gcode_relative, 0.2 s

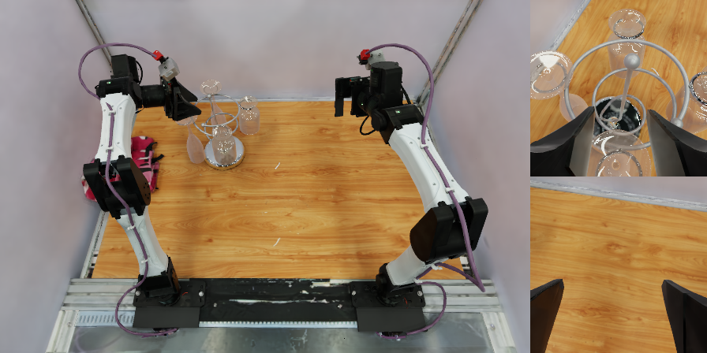R 463 -217 299, 87 14 -47, 15 -99 0, 93. L 472 233 286, 35 -90 -28, -93 -37 3, 46. Camera -177 13 968, 51 2 -86, 0 -100 -2

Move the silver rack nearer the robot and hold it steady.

T2 G91 G1 X2.9 Y-12.2 Z-4.7 A-0.3 B-0.1 C-1.7 S44.9
